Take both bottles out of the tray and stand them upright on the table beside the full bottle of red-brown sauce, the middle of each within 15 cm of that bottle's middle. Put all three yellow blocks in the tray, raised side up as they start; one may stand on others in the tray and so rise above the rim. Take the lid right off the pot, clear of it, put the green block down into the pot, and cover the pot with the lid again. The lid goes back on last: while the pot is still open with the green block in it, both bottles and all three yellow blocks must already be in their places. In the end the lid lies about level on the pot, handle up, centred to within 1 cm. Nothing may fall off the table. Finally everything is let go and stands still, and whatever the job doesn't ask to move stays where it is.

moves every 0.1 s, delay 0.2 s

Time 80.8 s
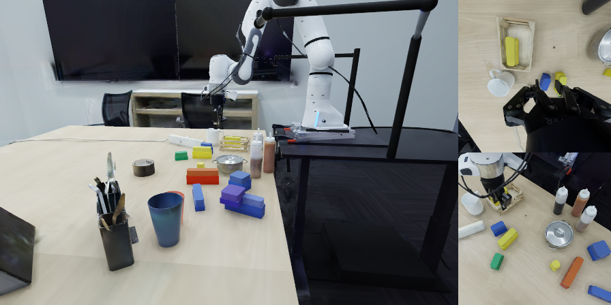C518 R482573570497600501487501401047e561422585

R465535472500498497500
R473529481500499497500
R481522488
R487517493
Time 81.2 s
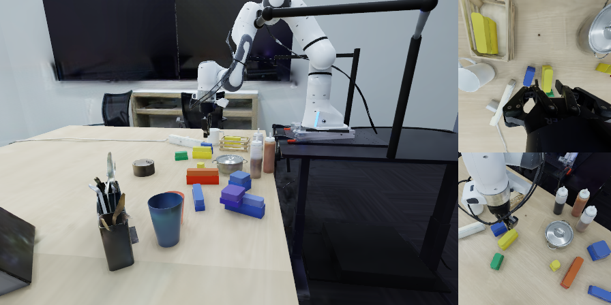C518 R472580557498600499490499400048e550431582

R491513496
R493511498
R495510499
R496510499
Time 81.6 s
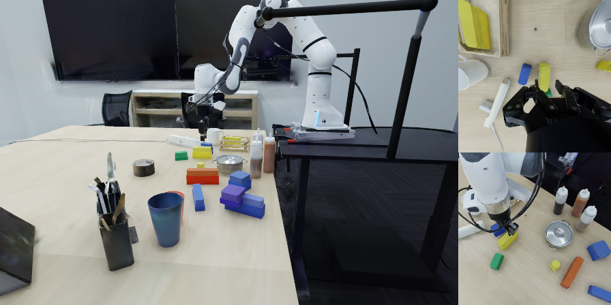C518 R469583555498600499491499400048e547435581

R496510499
R497510499
R496509498
R497507498
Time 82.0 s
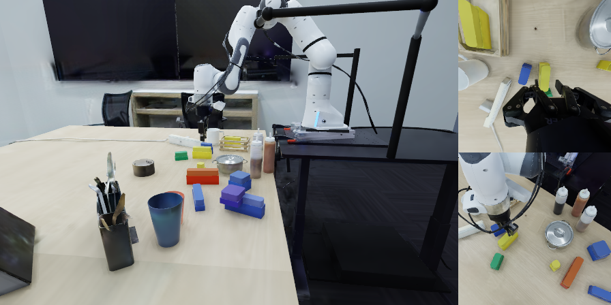C518 R468584555499600499490499400048e547436581

R498504499
hold
hold
R501498501
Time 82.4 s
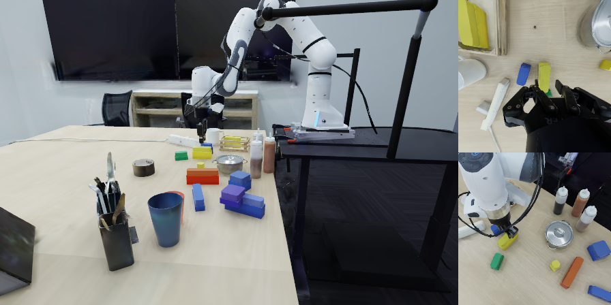C518 R468586554500600500490500400048e545437581

R501498501
R502498501
R502498501
R502498501
R502498501
R502498501
R502498501
R502498501
R502498500
R502498500
R502498500
R502498500
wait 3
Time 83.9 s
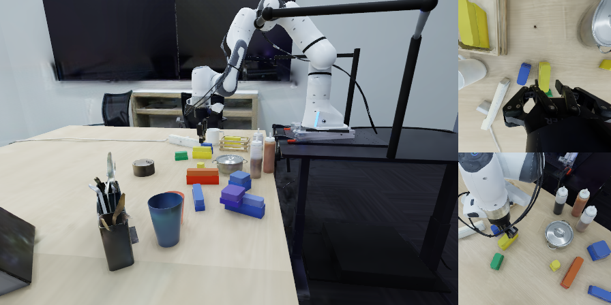C518 R467586554500600500490500400048e545437581

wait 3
R496513500500499500500
R493525500
R493533500
R492539498500498501500
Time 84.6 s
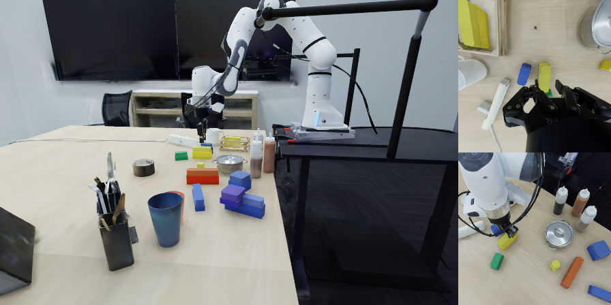C518 R468586555500600500490500400048e545438581

R490533495
R488525494
R487516494
R487511495
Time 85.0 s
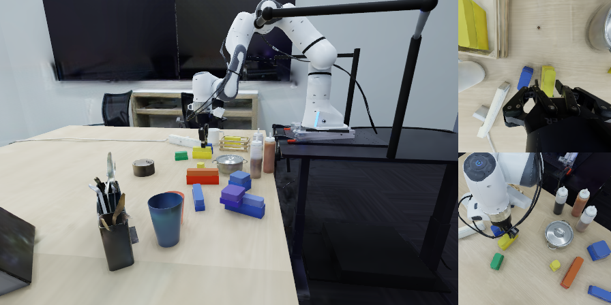C518 R470593556502600501492501400048e543441581

R487509495
R488509495
R492509496499500502460
R496508497499500501460
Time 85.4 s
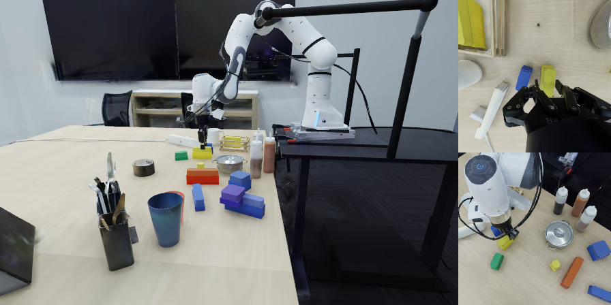C518 R468594555501600501492501400048e542443580

R498505499499500500460
R499502500499500500464
R499500500500500500473
R499500500500500500474
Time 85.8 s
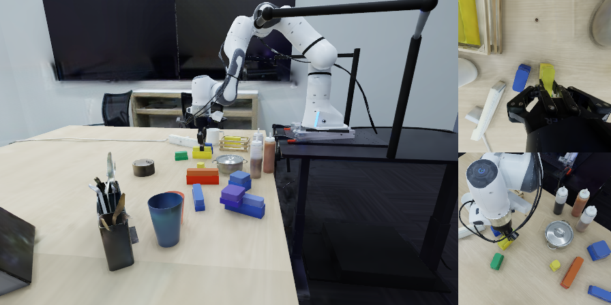C518 R467596554500600500492500400026e541444580

R500500500500500500474
R503491501
R507481501
R509459502
R513438503
R526426513500502499490
R540422524500503497490
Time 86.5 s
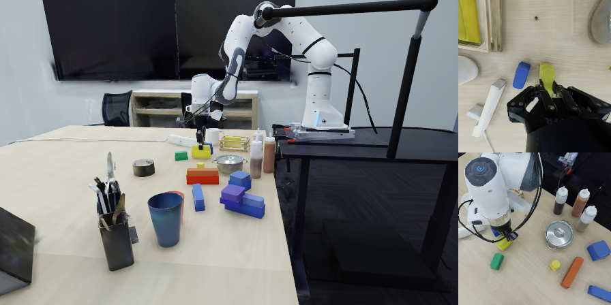C518 R466593554499600500492500400026e542442580

R559438538500504497490
R572455548500504496490
R581474554500505496490
R581484554500505497490
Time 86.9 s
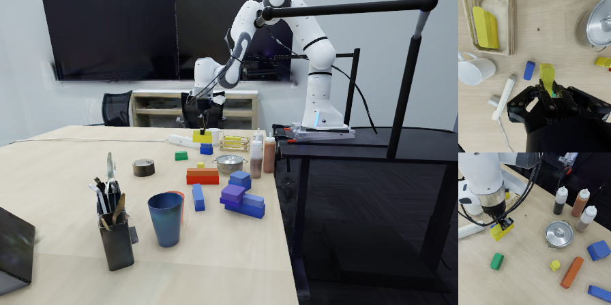C518 R470575560497600500488499401026e553429583

R579490552499505499490
R577493550499505500490
R566498543499504500490
R555502536500503500490
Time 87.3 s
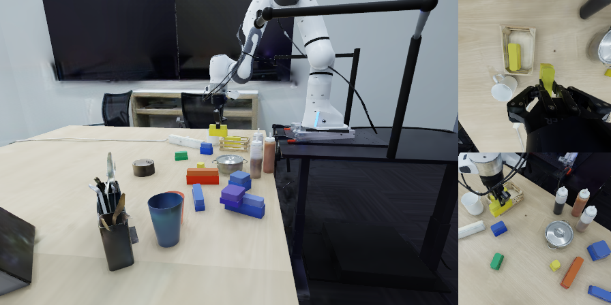C518 R490572577500600500482500402026e564420587

R538506522
R525509512
R516508505
R512507501
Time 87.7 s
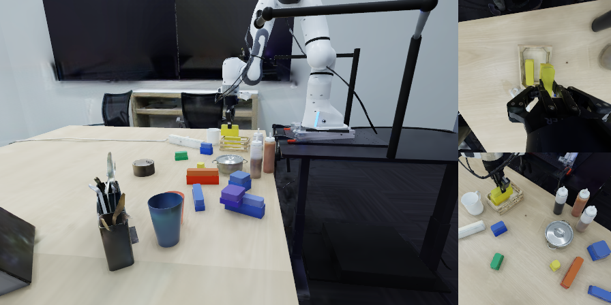C518 R504575588500600500477500403026e569417590

R509505498
R507503497
R506501498
R506499499
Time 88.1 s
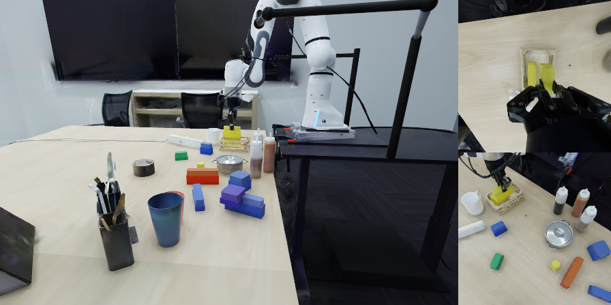C518 R506577589500600500478500402026e568417590

R506499499
R506499499
R505499499
R504498499
R502497500
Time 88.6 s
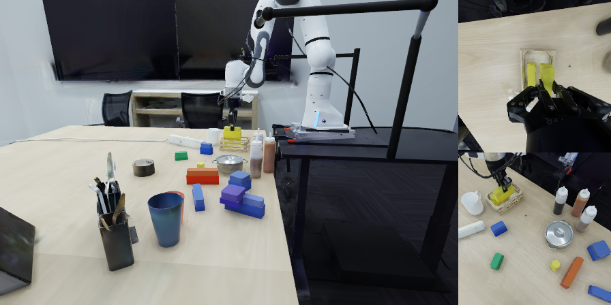C518 R506578588500600500478500402026e568418590

R501497501
R501497501
R501497501
R501497501
R500498500
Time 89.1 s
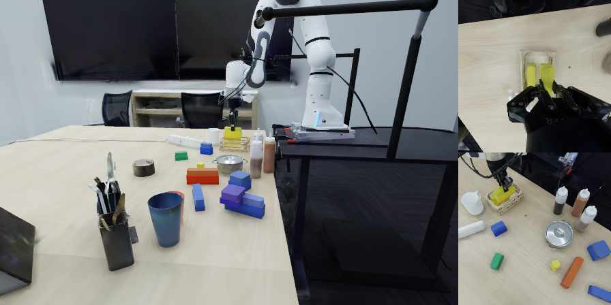C518 R507578588500600500479500402026e568417590

hold
hold
hold
hold
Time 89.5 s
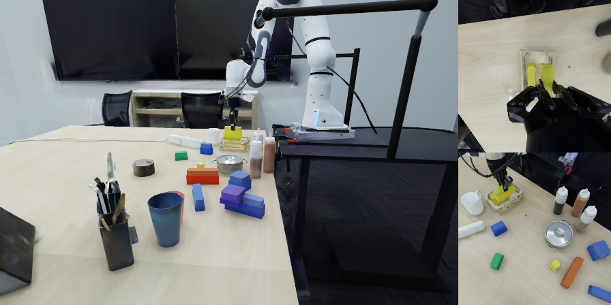C518 R507577588500600500478500402026e568417589

hold
R499508501
R498516502
R498526501
R497536499
R491541500
R484543502
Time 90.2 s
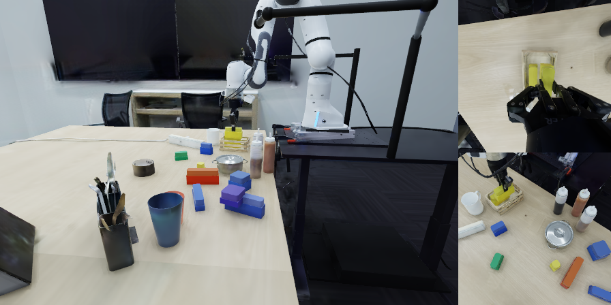C518 R508579589500600501479501402026e567418589

R480539504
R479535504
R483529503
R487523502
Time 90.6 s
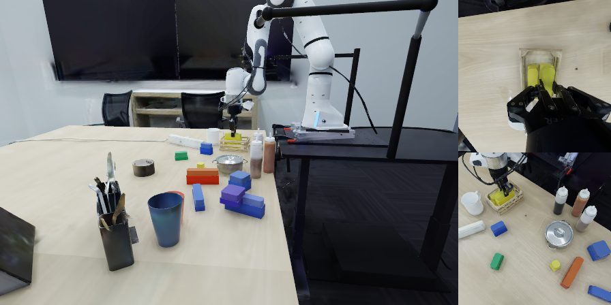C518 R506588590500600501478501402026e559424590

R490518501
R492514500
R494512500
R494511500
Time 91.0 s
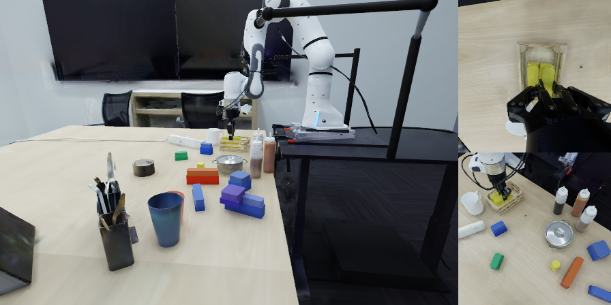C518 R504592590500600501478501402026e556428591

R496510499499500500514
R496510499499500500508
R497509499499500500508
R497508499
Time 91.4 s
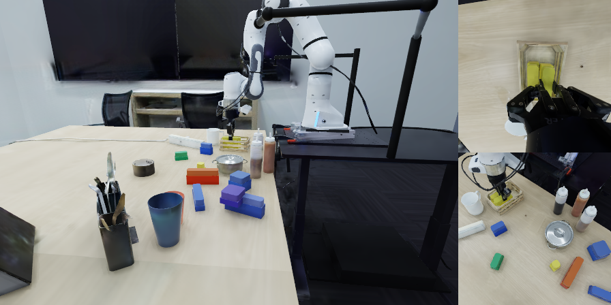C518 R504593590500600501478501402032e555429591

R497507500
R497507500
R497507500
R498506500
R499505500
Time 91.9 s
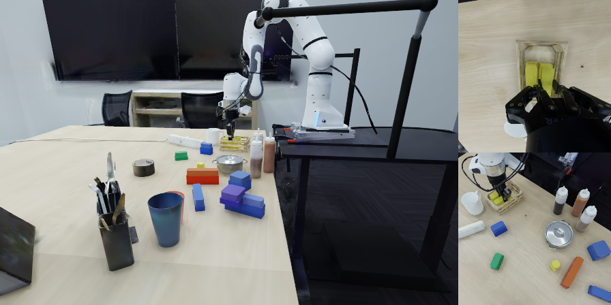C518 R503594590500600500479500402033e554429592

R499503500
hold
hold
hold
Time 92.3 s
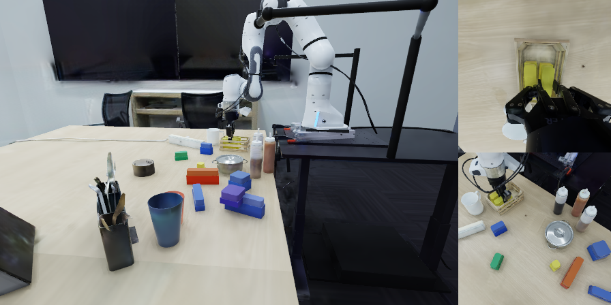C518 R503595590500600500479500402033e553431592

R501498500
R501498500
R501498500
R501498500
R501498500
R501498500
R501498500
R501498500
R501498500
R501498500
R501498500
R501498500
R501498499
R501498499
R501499499
hold
R505490499
R508481499
R507463496500499500500
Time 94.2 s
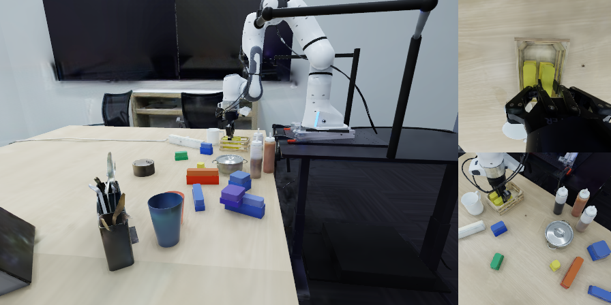C518 R503595590500600500478500402033e554430592

R506448494501497500500
R499451479501489499500
R492459465502481498500
R485476446502473497500
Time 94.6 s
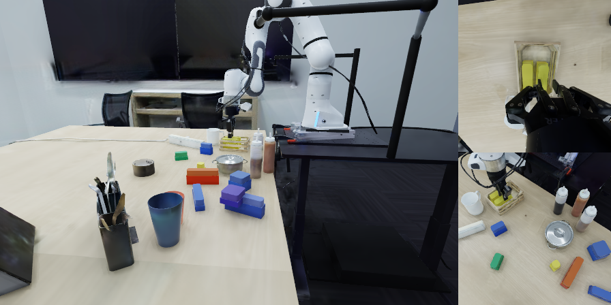C518 R502584587497600499481498402034e560424591

R479489432501468497500
R474498425501465497506
R470503423501464497506
R467506423501463497507
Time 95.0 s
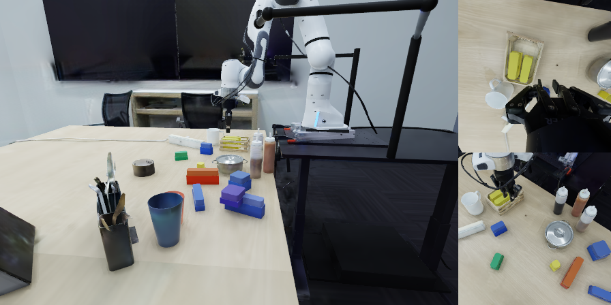C518 R498576568497600499510500400035e564420586

R466510423501463497500
R465512422500463497500
R465513422500462497500
R464514420500462497505
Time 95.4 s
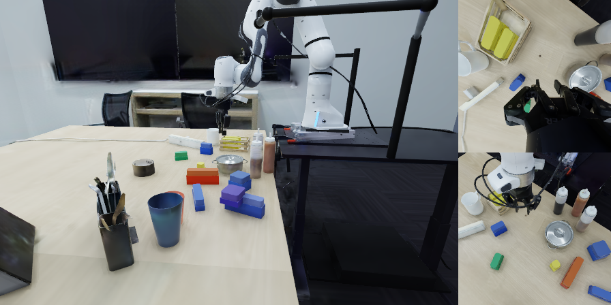C518 R492575548498600500541501409043e560422580

R463516419501462498505
R462521418501463498505
R462526418501464497500
R466530428500468497500
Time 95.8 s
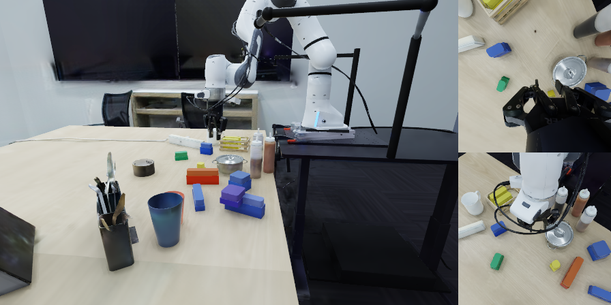C518 R483575525498600500572502431048e552429575

R470533438500473497500
R477533455500479497500e472547475
R482530467501484497500
R487525478501489497500
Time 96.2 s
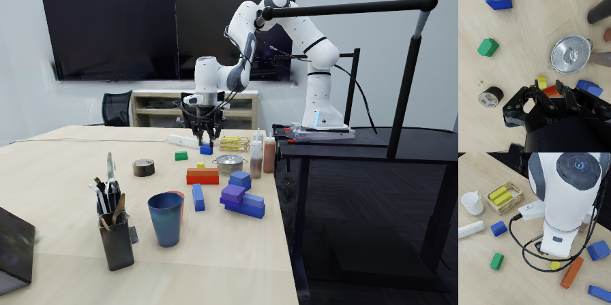C518 R476578504498600499590502456049e544439568

R491521485502492498500
R493517491502494498500
R495515495502496498500
R496513497502497498500
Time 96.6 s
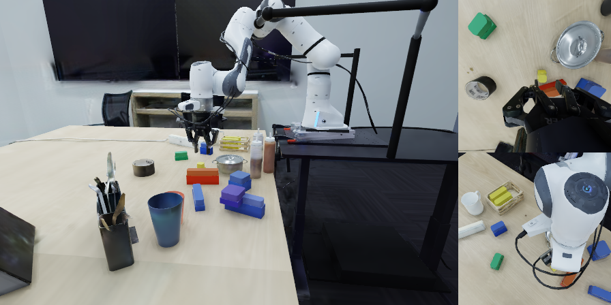C518 R473582498499600498594501465049e540445565

R497512498502497498500
R498512497502497498500
R499513497502498498500
R499512496
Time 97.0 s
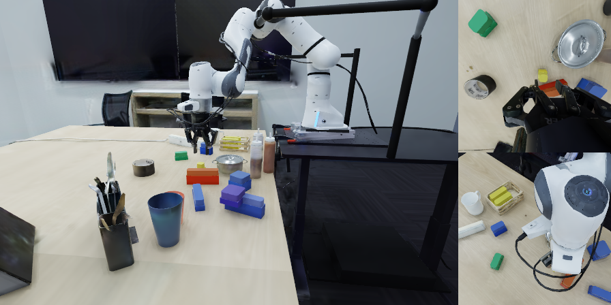C518 R472583497499600499594501466049e540446564

R499509496
R499504498
hold
R500498501
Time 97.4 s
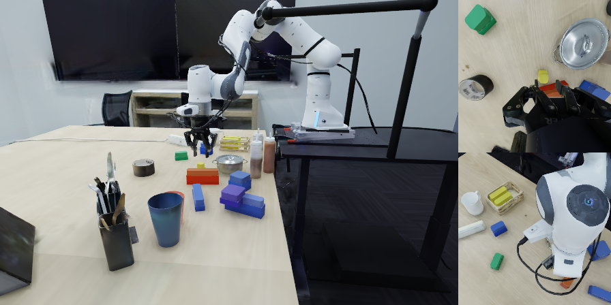C518 R472586497500600500595500468049e539448563

R501497501
R503498500
R503498501
R503498501
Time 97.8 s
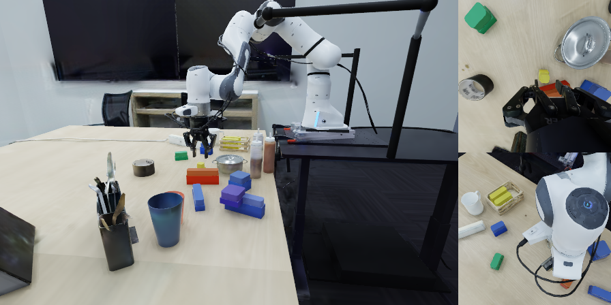C518 R471586496500600500595500468049e538449562

R502498501
R502498501
R502498501
R502498501
R502498501
R502498501
R502498501
R502498501
R502498501
hold
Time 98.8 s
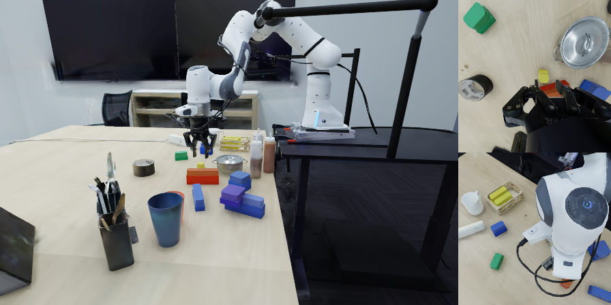C518 R472586496500600500595500467049e539449562

hold
hold
hold
hold
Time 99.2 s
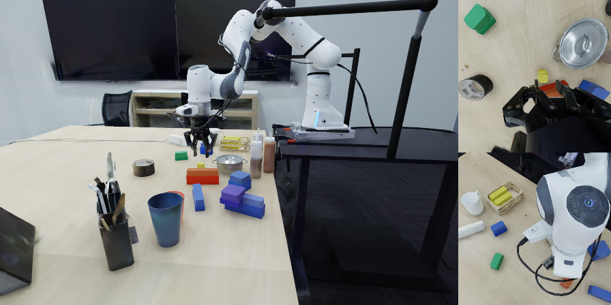C518 R472585497500600500595500468049e539449562

R496513500
R493525500
R493533500
R493539497
R492532493
R490524490498499503500
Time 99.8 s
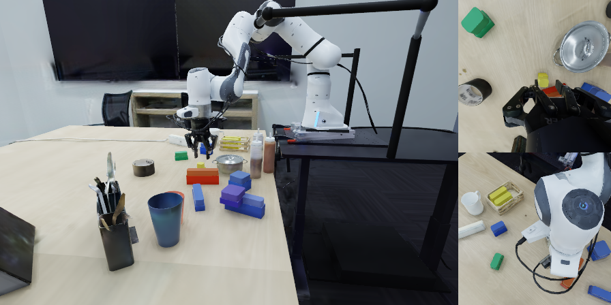C518 R473590499503600501594498466049e538450562

R489516490498499503500
R488511490499498504500
R488510491499498504500
R488510491499498504500
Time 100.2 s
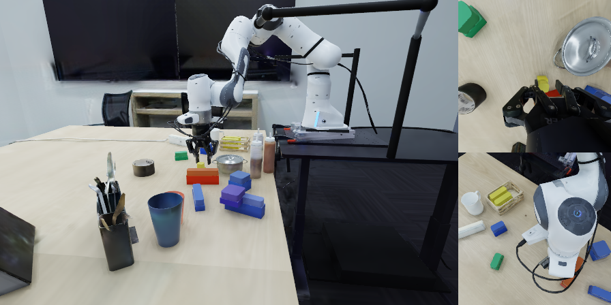C518 R474594499503600501594497466049e537453562

R489510493499498503460
R492510494499499503460
R495508496499500502460
R497505498499500501463
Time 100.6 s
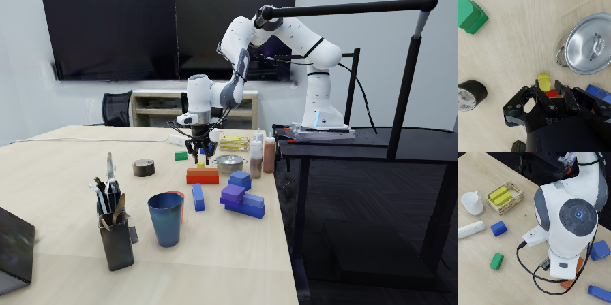C518 R472595498501600500595499468036e536454561

R498502499500501501473
R498502499500501500475
R499502499500501500475
R499502500500501500475
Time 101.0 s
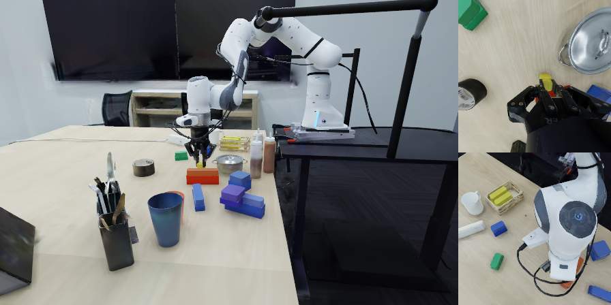C518 R471596497500600500595500468026e536455561

hold
hold
hold
hold
hold
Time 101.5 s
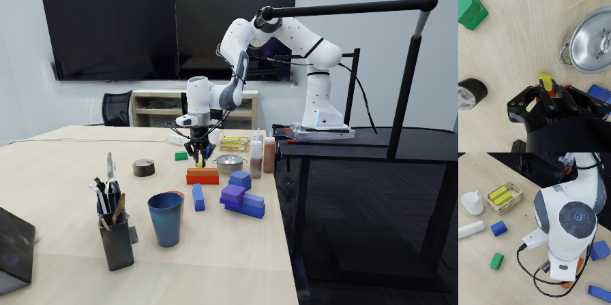C518 R471596497500600500595500468026e536456561

R503499504
R505496508
R507486509
R509475510
R512451514500501500490
R516427517500503500490
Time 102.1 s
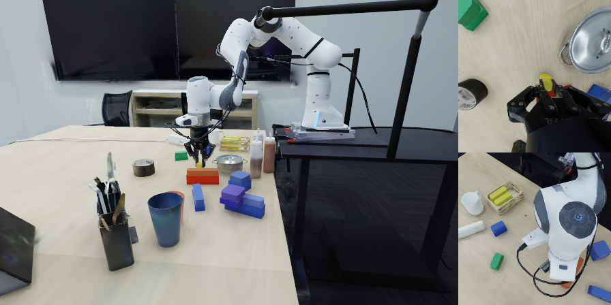C518 R471596497500600500594500467026e537454562

R525419533501510499490
R537421550502518498490
R550442570503526497490
R558462582503531497490
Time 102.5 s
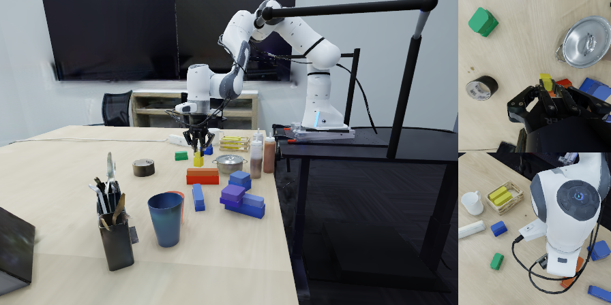C518 R470579501498600497591501460026e541444567

R563477586502535497490
R565485587501536498490
R565487587501537498490
R564486586501538499490
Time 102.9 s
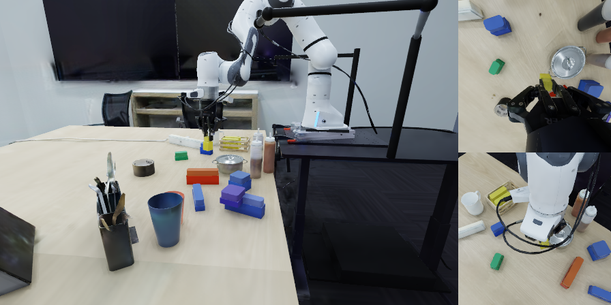C518 R482573523500600499574499432026e552429574

R563485585501538500490
R563485585502538500490
R563485584502538500490
R563485583502538500490
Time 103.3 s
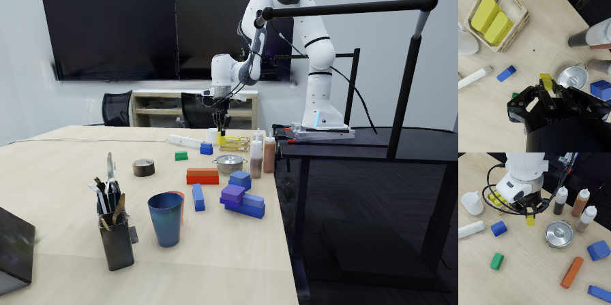C518 R494573544501600498547498412026e561421579

R561486582502538501490
R561487581502538501490
R554494572502534500490
R547500562502530500490
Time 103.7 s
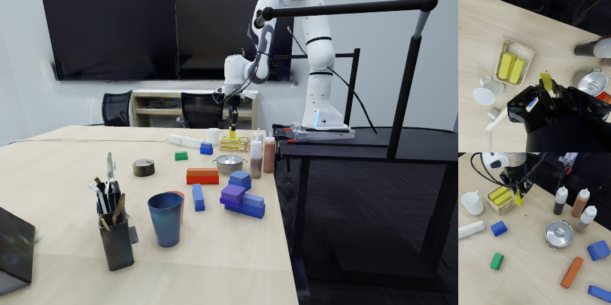C518 R507572568500600498511498401026e571414583

R535506541501521500490
R526511523501514500490
R519511509500507500490
R515511500500503500490
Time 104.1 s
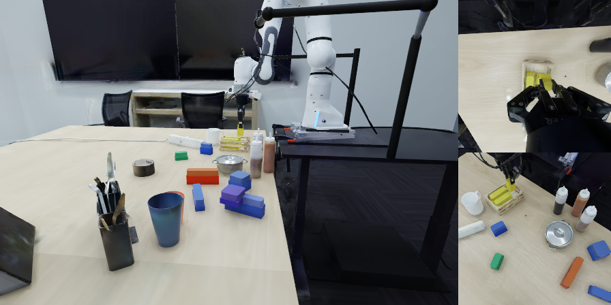C518 R518574588500600500481500402026e575413586

R512507496e496501495
R511503496
R510500496
R509497498
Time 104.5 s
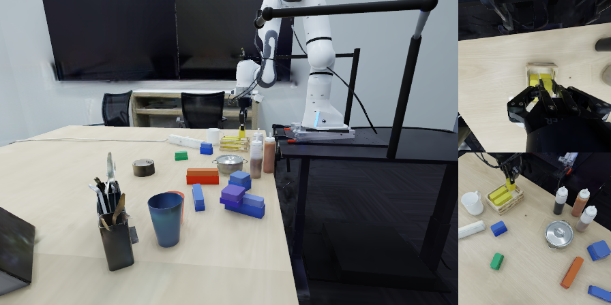C518 R520578589499600500479500402026e573414587

R509497499
R509497499
R509497499
R507496499
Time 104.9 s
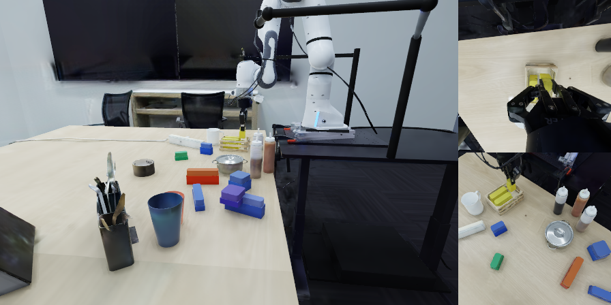C518 R520578588499600500479500402026e572414587

R504495500
R502495501
R500496501
R500497501
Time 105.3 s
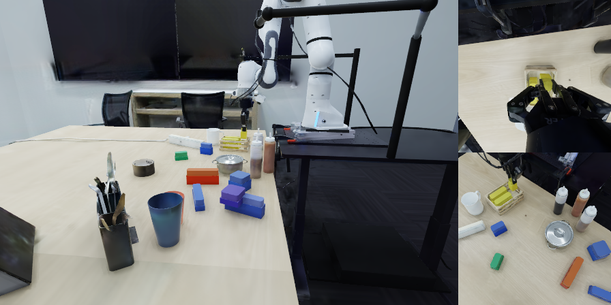C518 R522578588500600500478500403026e573414586

hold
hold
hold
hold
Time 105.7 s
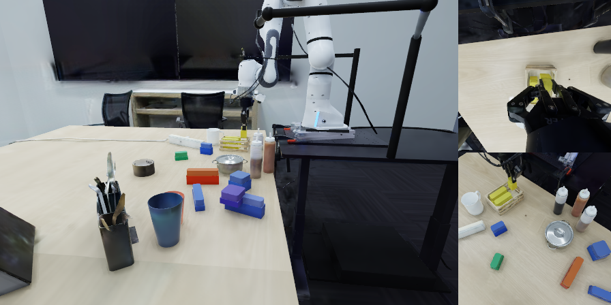C518 R522577588499600500479500402026e574413586

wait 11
R497509500
R495517500500498500490
R495527500
R494536499
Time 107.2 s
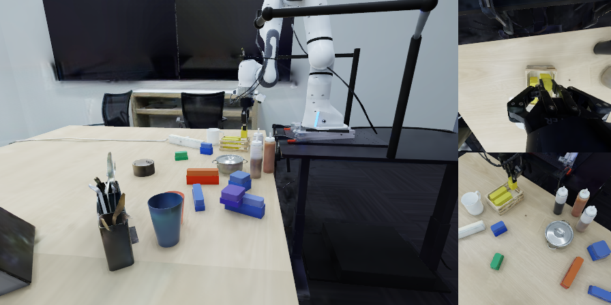C518 R523577588500600500479500402026e573414586

R493540499
R494541498
R494537498
R495531498
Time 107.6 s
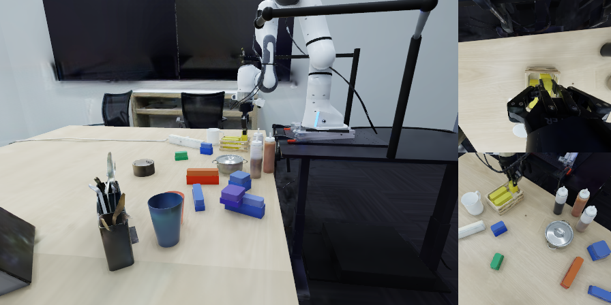C518 R523585588501600500481501402026e566418586

R495523499
R495517499
R495511500
R495508499
